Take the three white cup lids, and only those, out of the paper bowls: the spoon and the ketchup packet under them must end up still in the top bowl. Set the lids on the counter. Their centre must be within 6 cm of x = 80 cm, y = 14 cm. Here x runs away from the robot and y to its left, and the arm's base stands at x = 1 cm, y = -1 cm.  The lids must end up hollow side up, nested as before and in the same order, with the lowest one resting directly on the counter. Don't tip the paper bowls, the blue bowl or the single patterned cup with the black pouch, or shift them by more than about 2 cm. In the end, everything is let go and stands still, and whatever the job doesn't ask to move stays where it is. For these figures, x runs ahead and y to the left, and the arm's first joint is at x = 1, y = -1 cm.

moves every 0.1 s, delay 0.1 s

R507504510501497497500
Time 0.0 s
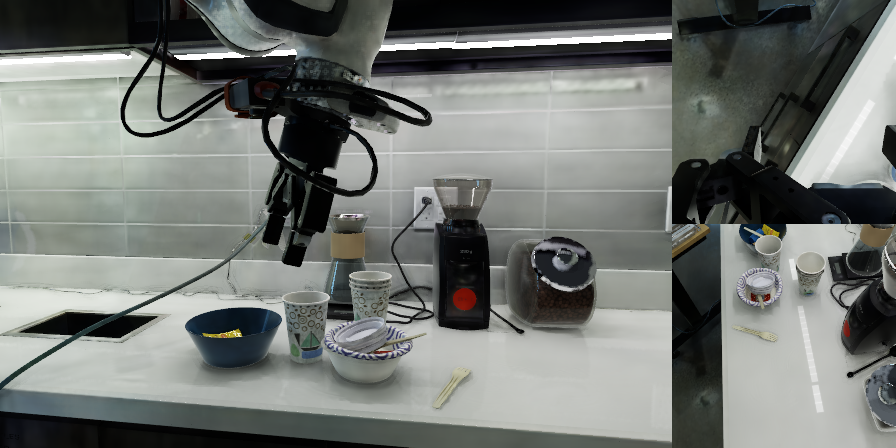C505 R482523375471596501460487591088e401430316

R515508520501493495500
R522512530502490493500
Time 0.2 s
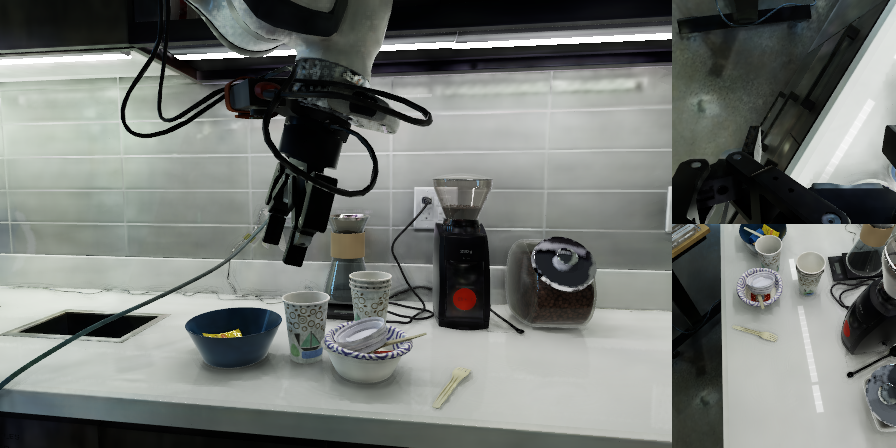C505 R483523375472596501459487590088e401430316

R527515537501488492500
R530515538501488492500
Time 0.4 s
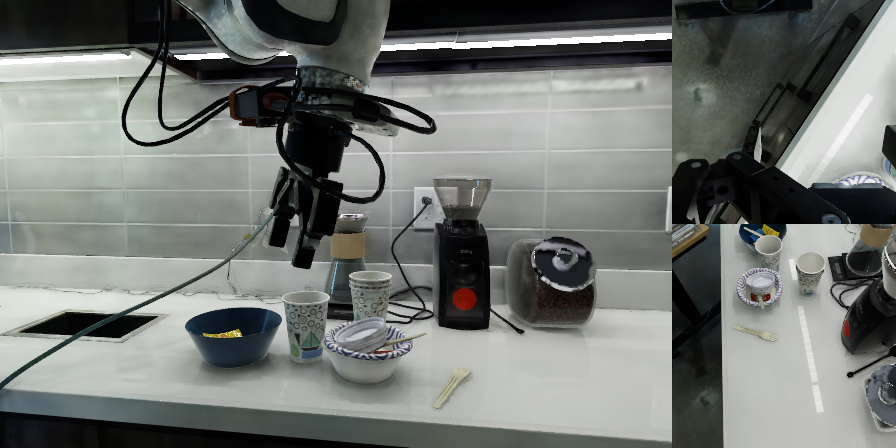C505 R485525380475597502455487588088e403430318

R533516539501488492500
R535516539501488492500
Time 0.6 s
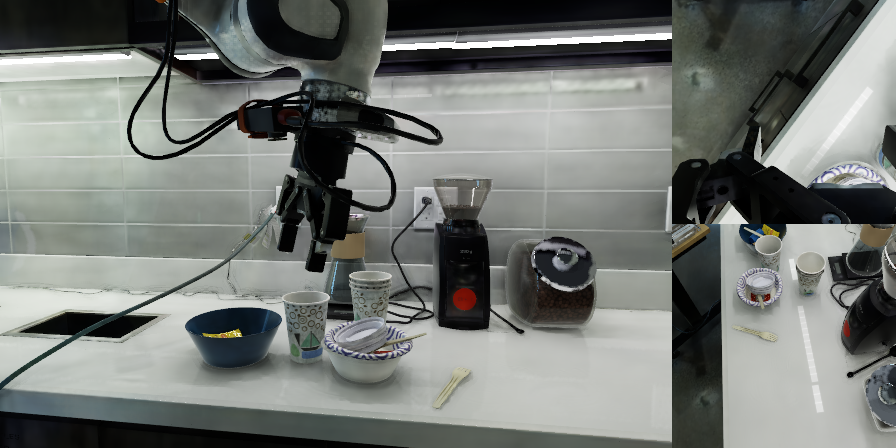C505 R488528385478598501450488586088e406430320

R534515537501488492500
R534515537501488492500
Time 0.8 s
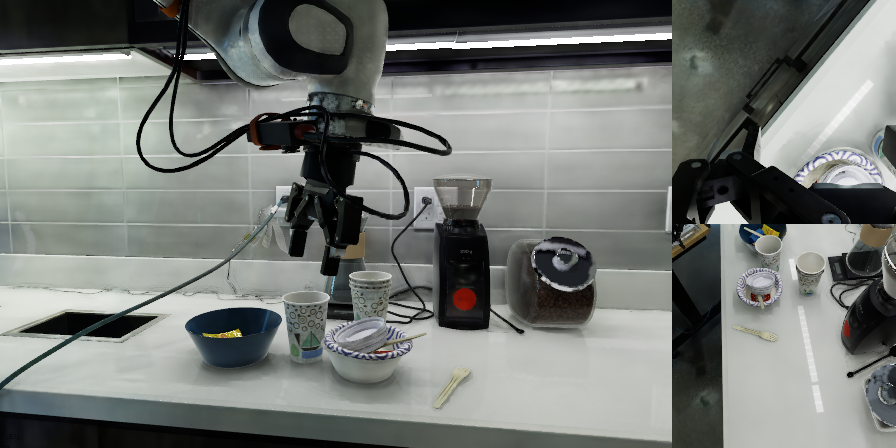C505 R492530391482598502445489583088e410431323

R535516538501488491500
R534515538501488491500
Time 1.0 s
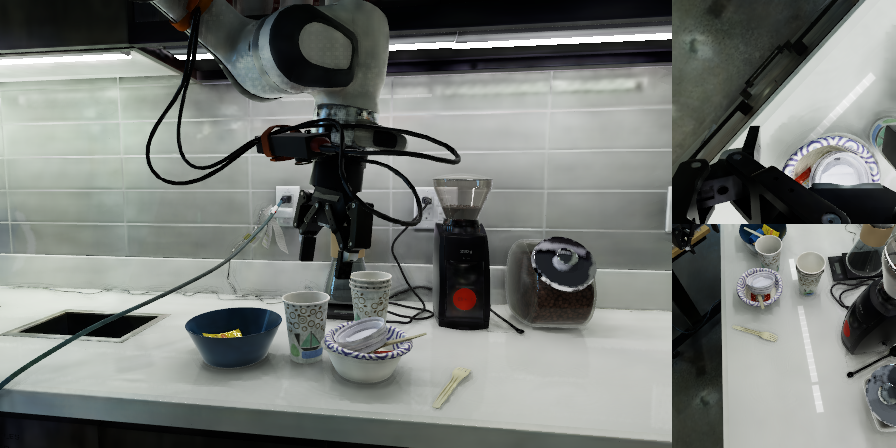C505 R496533396486599502441490580088e413432326

R533517539501488491500
R533518539501488491500
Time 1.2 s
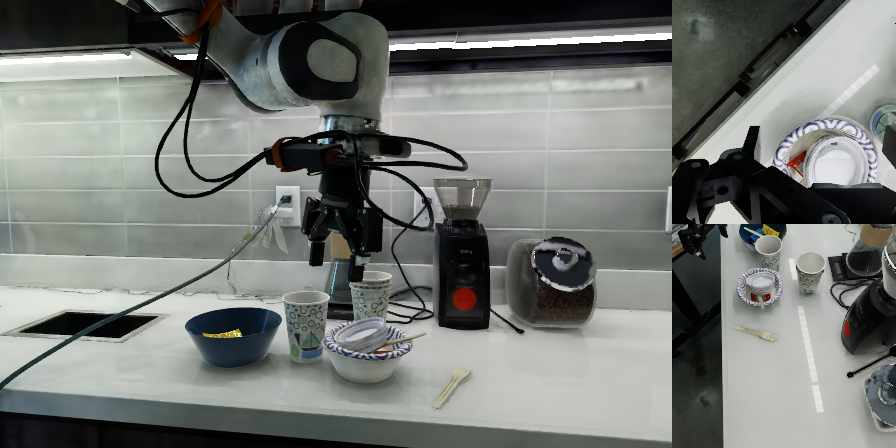C505 R500535401490599502437492577088e416433329

R533518538501488492500
R533519538501488492500
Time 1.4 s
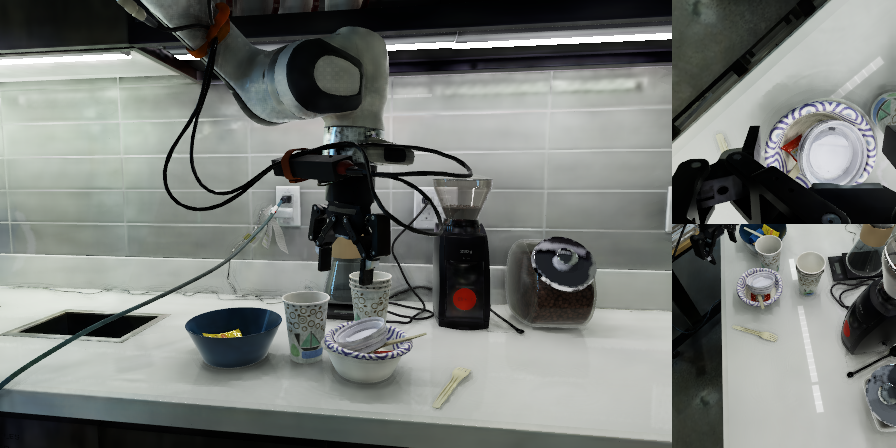C505 R504538406494600503433494574088e420434332

R531518536501488492500
R529517533501489493500
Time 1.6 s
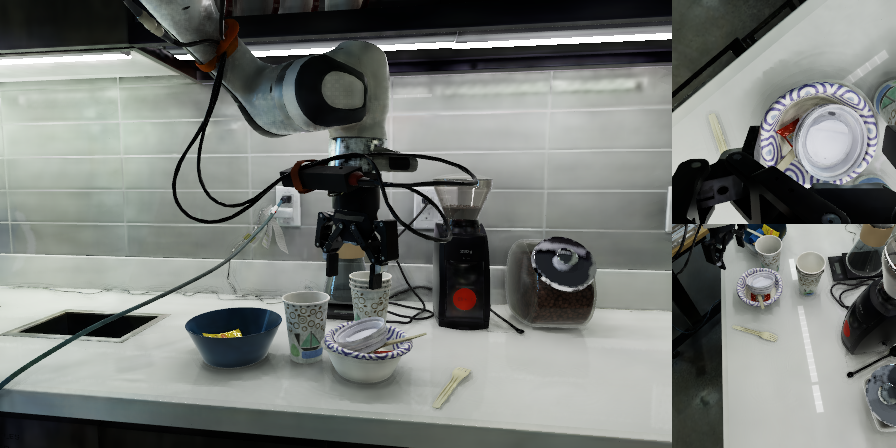C505 R507541411497600503429496570088e423436335

R525514528500491494500
R522511524500492494500
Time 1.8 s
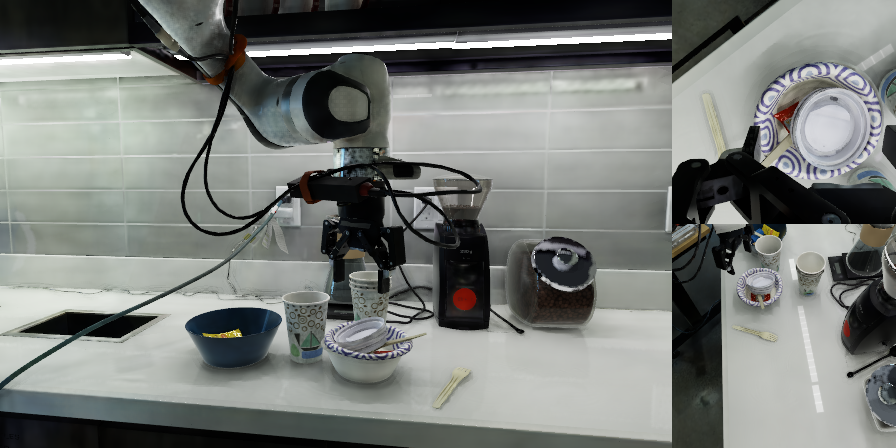C505 R510544415500600504426497567088e426438337

R519509520500493495500
R516507517501494495500
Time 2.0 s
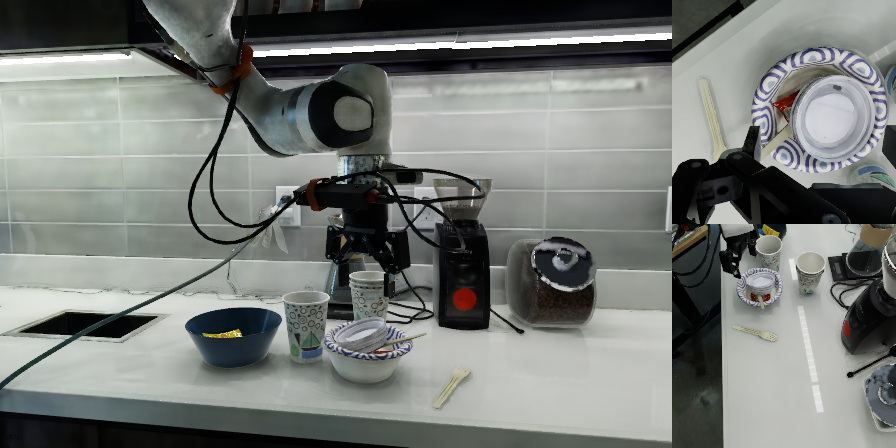C505 R513546418502600504424499565088e428440339

R514505514501494496500
R512504512500495496500
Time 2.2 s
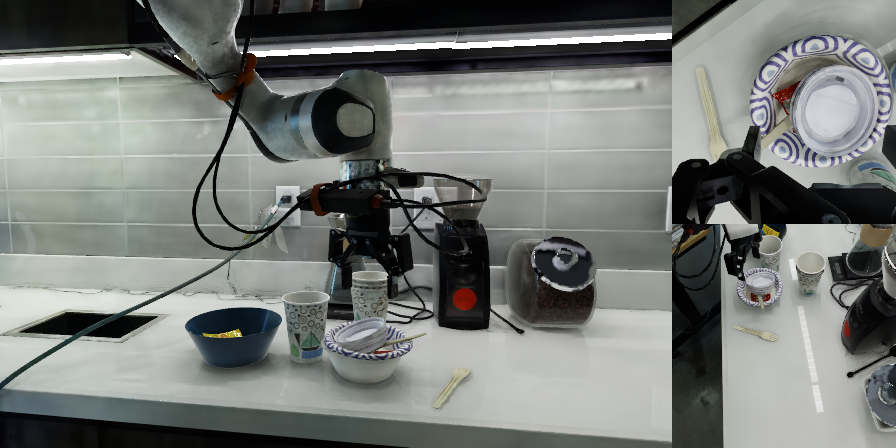C505 R514548420503600505422500563088e429440340

R511503512500495496500
R511503512500495496500
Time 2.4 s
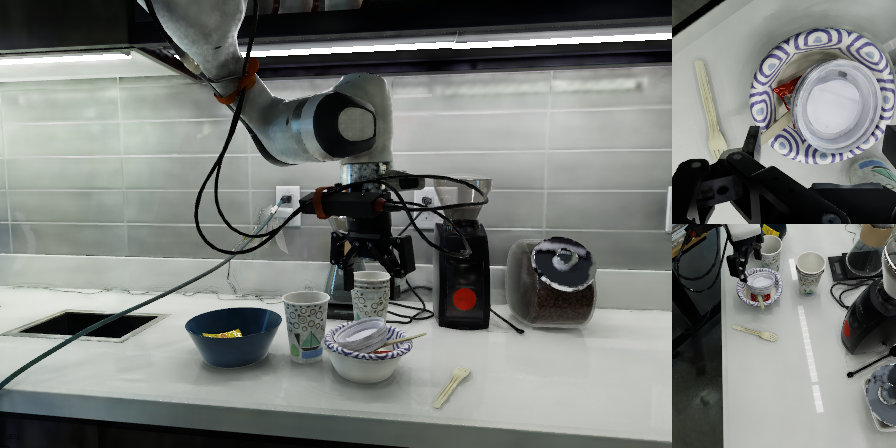C505 R515549421505600505422500562088e430441341

R511504512500495496500
R509503510500496497500
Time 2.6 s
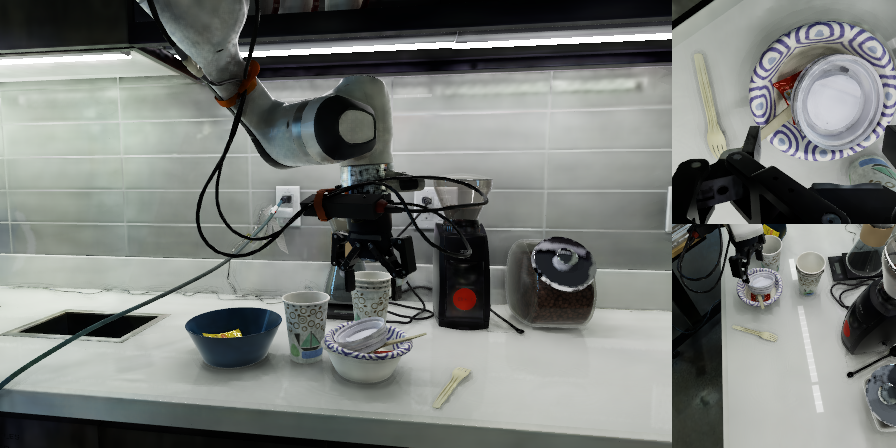C505 R516549422506600505421501561088e431442342

R508501508500496498500
R507500506500497498500
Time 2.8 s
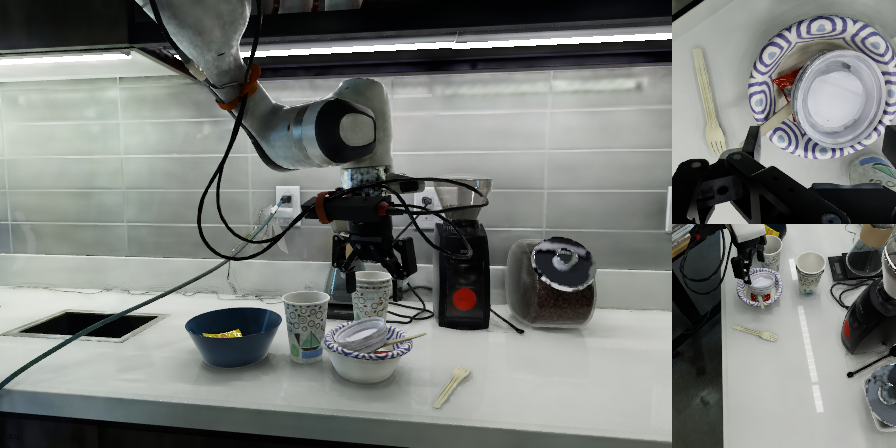C505 R516550423506600505420502560088e431442342

R507498505500497498500
R506498505500498498500
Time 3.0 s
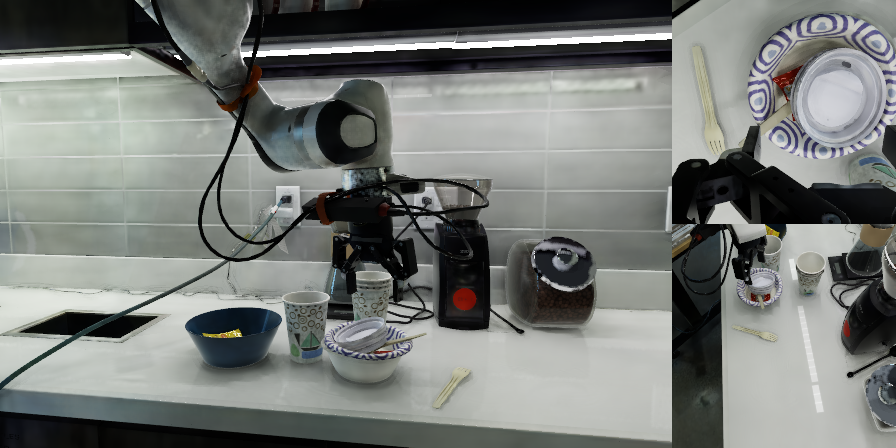C505 R516550424506600506420502560088e431442342

R506498504500498498500
R505499504
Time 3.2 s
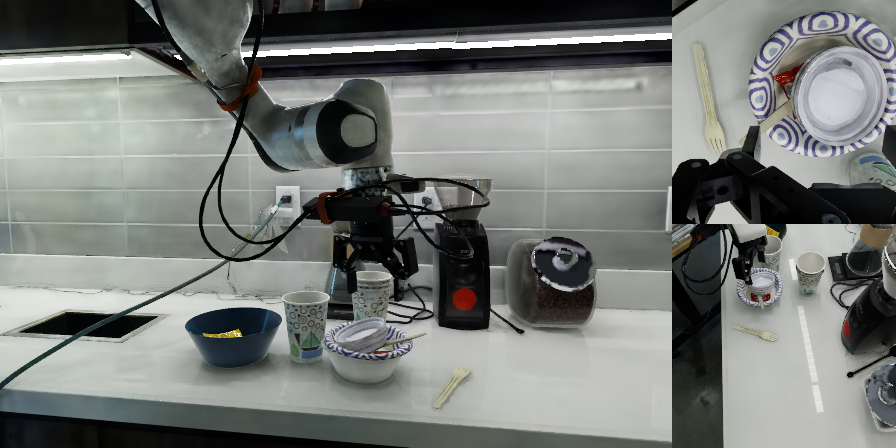C505 R517550424507600506420502559088e432442342

R503500503
R502501502
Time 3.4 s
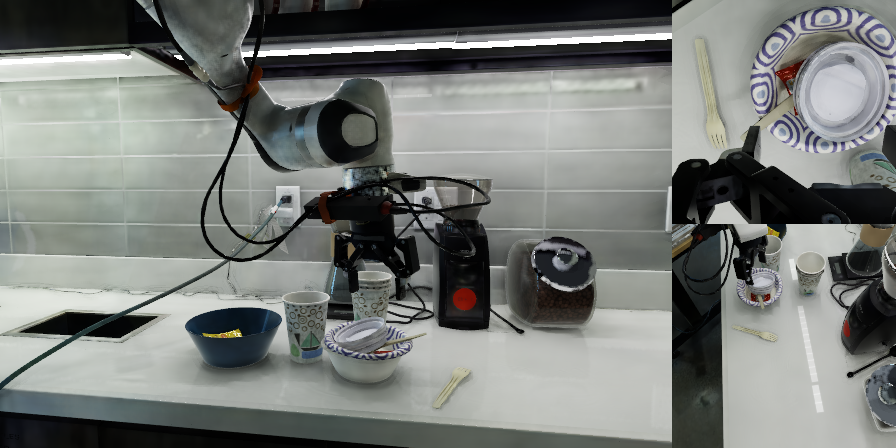C505 R518549424508600506419503559088e432442343

hold
hold
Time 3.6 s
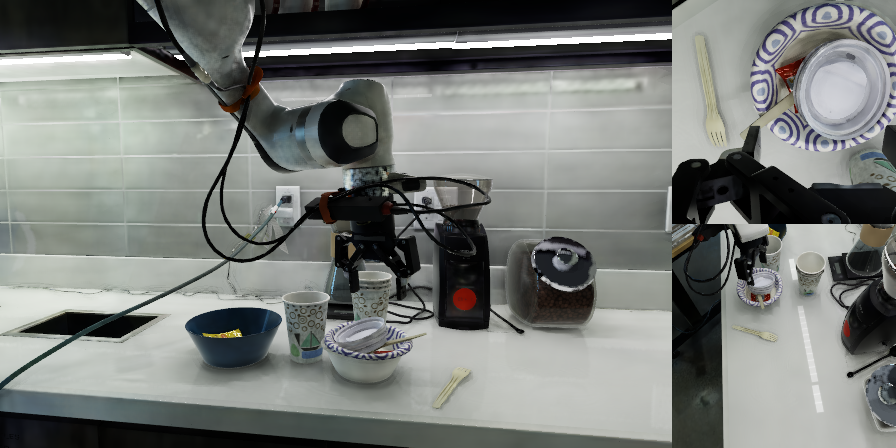C505 R518550425508600506419503558088e432443343

hold
hold
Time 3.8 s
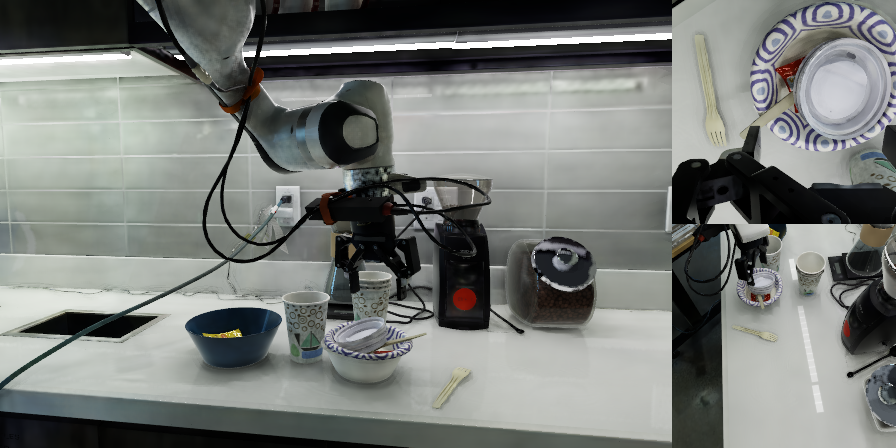C505 R518550425508600506419503558088e432443343

hold
R500507492500499500460
R500514485500499501460
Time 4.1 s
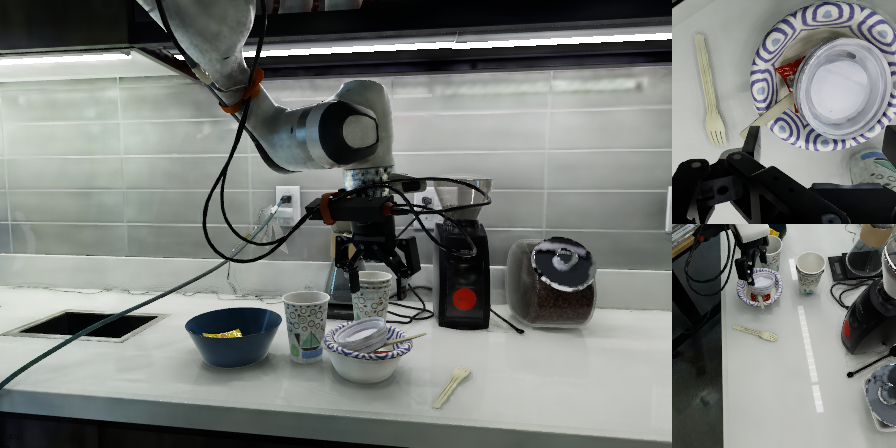C505 R518550425508600506419503558086e432443343

R500514485500499501460
R500520486500499501460
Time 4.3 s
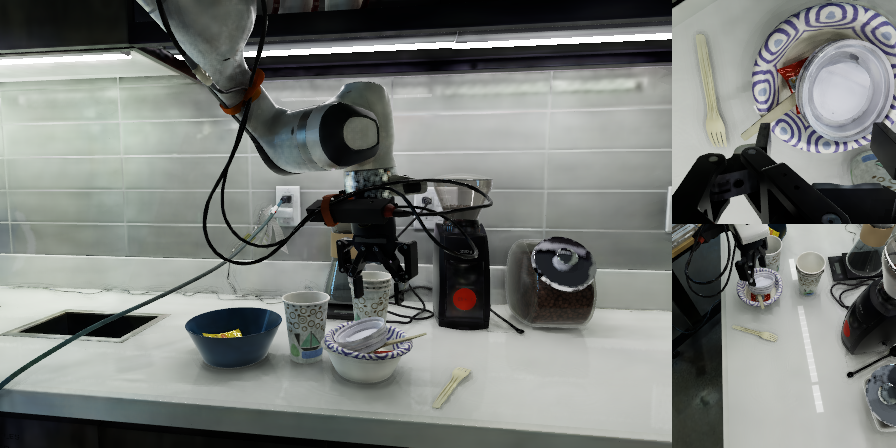C505 R519551424508600506418503557070e433443343

R499521489501499501469
R498521491501499501479
